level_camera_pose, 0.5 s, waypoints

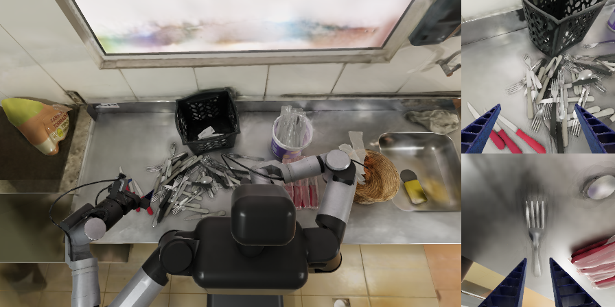R 165 1175 225, 20 97 -15, 61 0 79, 33. L -369 1004 293, 34 58 74, 91 -2 -41, 103. Camera 1219, -2 92 39, 100 2 0
R541794306520597485561500579033 L408751323534558574591498459103

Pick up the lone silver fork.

R543802304520597484561500579000
